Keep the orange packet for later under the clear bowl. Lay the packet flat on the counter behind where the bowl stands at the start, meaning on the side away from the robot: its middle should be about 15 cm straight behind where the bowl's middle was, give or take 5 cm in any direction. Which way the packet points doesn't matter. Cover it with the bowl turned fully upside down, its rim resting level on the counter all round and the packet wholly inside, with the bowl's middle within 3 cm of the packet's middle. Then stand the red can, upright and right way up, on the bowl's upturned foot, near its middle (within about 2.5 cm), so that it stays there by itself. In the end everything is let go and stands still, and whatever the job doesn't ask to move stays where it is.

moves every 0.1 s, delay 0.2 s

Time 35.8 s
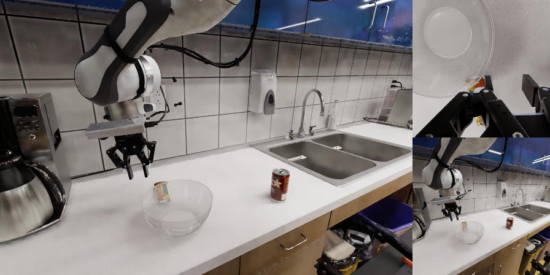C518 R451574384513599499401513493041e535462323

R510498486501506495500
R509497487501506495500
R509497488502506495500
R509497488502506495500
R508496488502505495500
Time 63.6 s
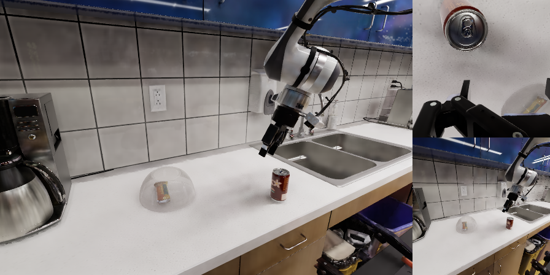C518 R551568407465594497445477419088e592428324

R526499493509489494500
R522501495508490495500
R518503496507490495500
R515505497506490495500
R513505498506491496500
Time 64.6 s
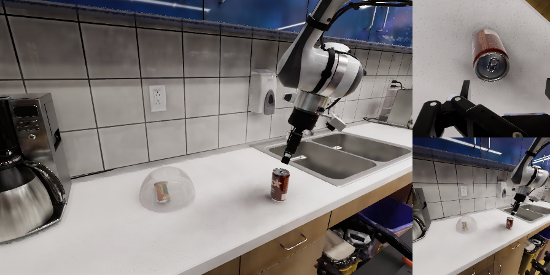C518 R565570404477597507457496410088e593426319

R506501500503495498500
R504499501502495499500
R502499502502496499500
R502499502501496500500
R501499502501496500500
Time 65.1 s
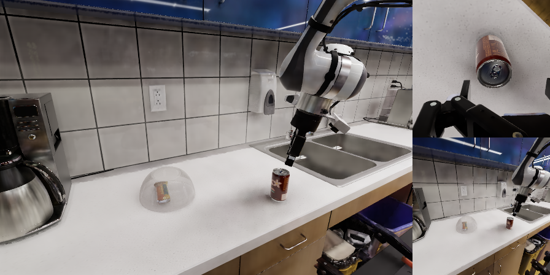C518 R566570403478597509459499409088e593425318

R501499501501497500500
hold
hold
hold
R498500500
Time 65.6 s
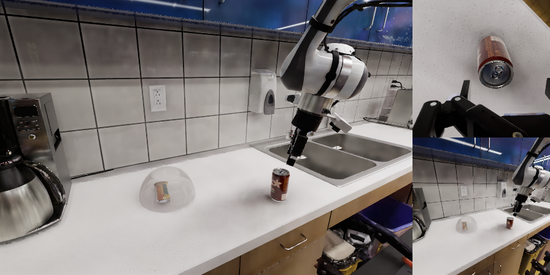C518 R567570404478597509462500407088e593425318

hold
hold
hold
hold
R498510504
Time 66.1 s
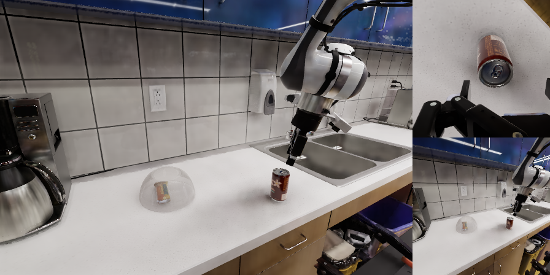C518 R567570404478597509463500407088e593426319

R497519507
R494532509
R491543510
R489547511
R488547512
R489540512
R490533511
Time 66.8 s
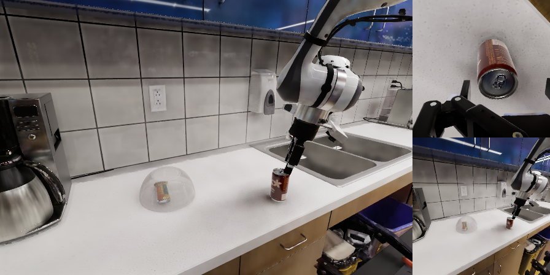C518 R566580404479597509462500407088e594430326

R492522510
R493514509
R495509508500500500460
R496507506500500500460
R496507505500500500460
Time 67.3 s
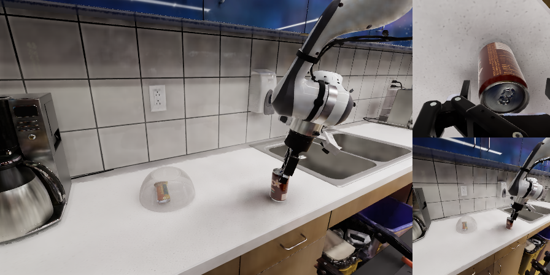C518 R564587406478597509462500407084e594434333

R497507505500500500460
R498507504500500500460
R499507502499500500460
R501507501499500500460
R501507500499500500460
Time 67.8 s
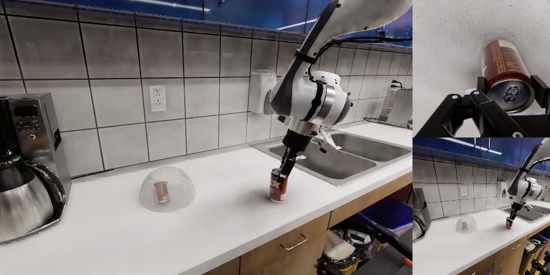C518 R563587407478597509463501407058e593435334

R501507500
R501507500
R501507500
R502507499
R496493500499501500490
R490480500499502500490
R474462501499507500490
R460445501499512500490
R453443501499513500490
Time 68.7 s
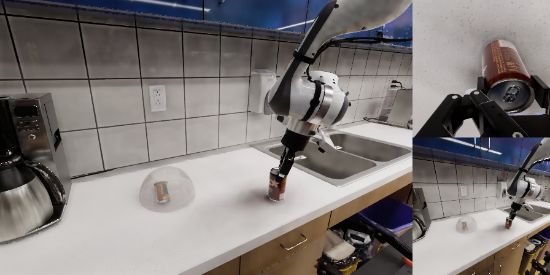C518 R561586408478597510462501407058e592434333

R452447498499513500490
R456457496499512500490
R472470496499510499490
R473477497499510499490
R470481499498510499490
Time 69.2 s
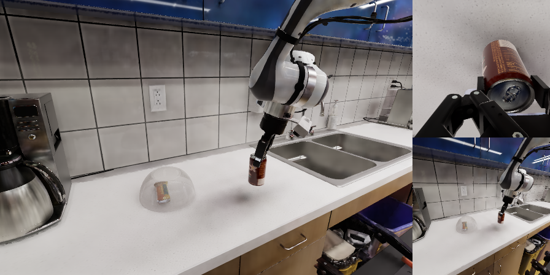C518 R543573409479597513451501413058e584430325

R463481501498511500490
R468483501499509500490
R466484502499510500490
R465486503499510500490
R460487504498511499490
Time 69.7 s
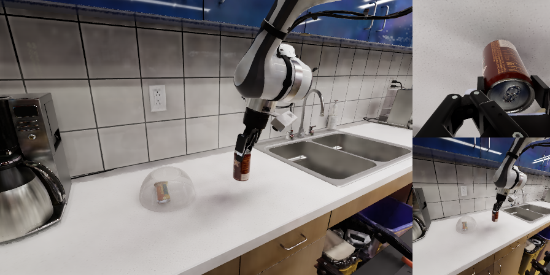C518 R529569409480597515442501418058e579430323

R468489504498509499490
R466489504498510499490
R464489505499511499490
R460487506499512499490
R467488505499509500490
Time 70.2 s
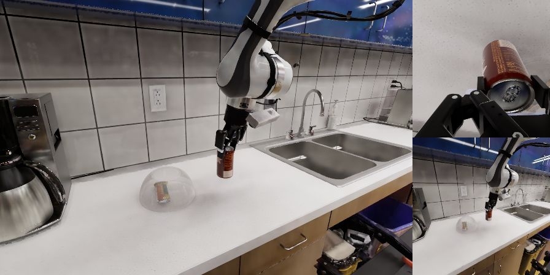C518 R515566409482597517434501425058e573431322

R465488505499509500490
R465488506499510499490
R461488507499512499490
R467489506499510499490
R465489506499510499490
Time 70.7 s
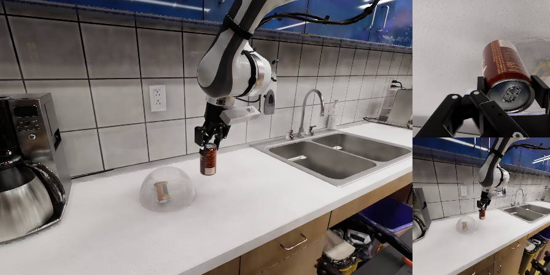C518 R499563410483597519426500433058e566434322

R464489507499510498490
R459487508499511498490
R466488507499510499490
R464490508499510499490
R464493508499511499490
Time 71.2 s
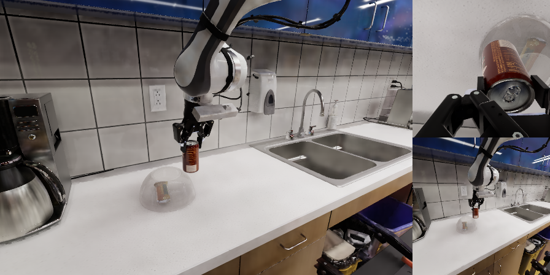C518 R485561410485597519420500440058e559437323

R463494509500511498490
R467494508500510498490
R474501507500508498490
R482505507500506498490
R488508508500505498490
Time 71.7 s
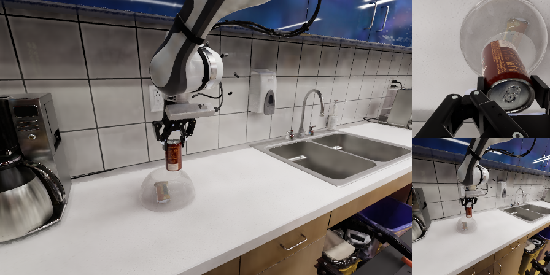C518 R470561411487597521415499448058e551443323

R492507508500504498490
R494505507500504499490
R495502505500504499490
R497504503499504498490
R497506501499504498490
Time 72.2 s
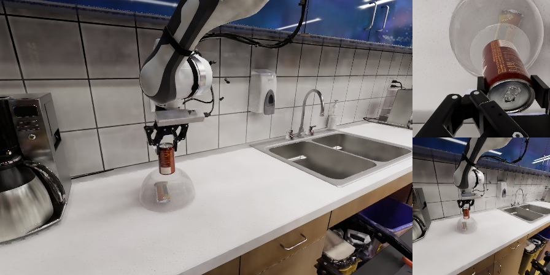C518 R465565412487597522413500450058e547448325

R496509501499503498490
R497510500499503498490
R499509499498503498490
R501509499498503498490
R503509498498503498490
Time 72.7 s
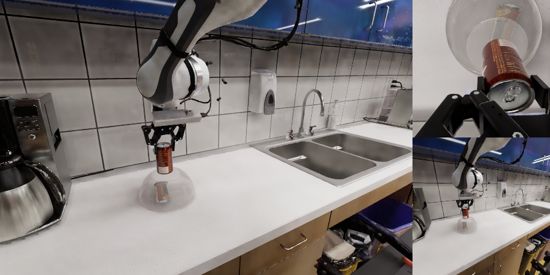C518 R463565413487597522413500451058e546449325

R503509498498503498490
R503509498498503498490
R503509498498503498490
R503509497498503498490
R503509497498503498490
R502507498498502498490
R500504499499501499490
R501504499499501499530
R501505499499501499530
R501504499499501499530
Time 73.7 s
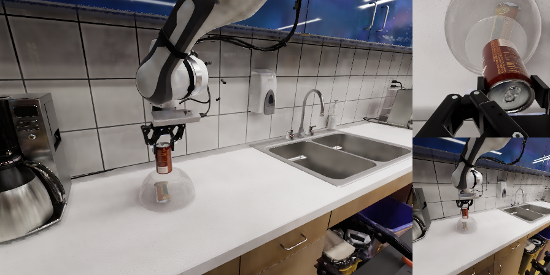C518 R463565414487597522413500451058e546450325

R501503499499501499521
R500499500499502499512
R500498500
R501497500
R502498499
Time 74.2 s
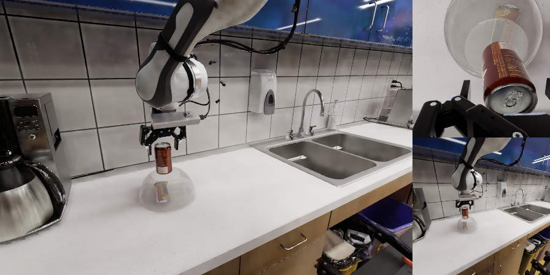C518 R463566413487597522413500451088e545450325

R502499499
R502500499
hold
hold
hold
